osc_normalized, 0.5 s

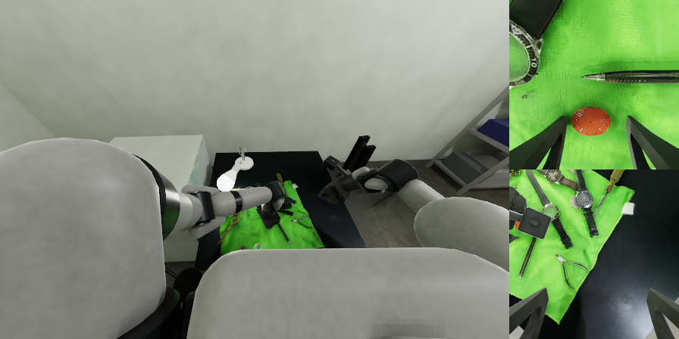R 444 -223 210, 39 34 -86, 67 -74 1, 89. L 412 4 12, -1 0 -100, -91 -41 1, 54. Base. Camera 63 62 710, 70 0 -71, -1 -100 0

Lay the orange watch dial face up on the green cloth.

[0.000, 0.000, 0.002, 0.000, 0.000, 0.000, -0.98, 0.016, -0.001, 0.000, 0.002, -0.018, -0.009, 0.01, 0.000, 0.000, 0.001]
